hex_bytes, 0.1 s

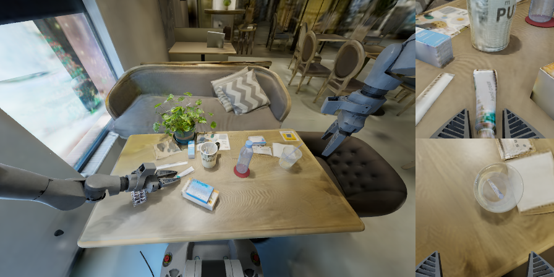R 509 452 416, 0 100 0, 48 0 88, 95. L -165 666 390, 69 56 46, 56 0 -83, 36. Base. Camera 685, 0 70 71, 100 0 0

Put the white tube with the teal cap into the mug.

800800800800800800342800800800800800800BB5800800800
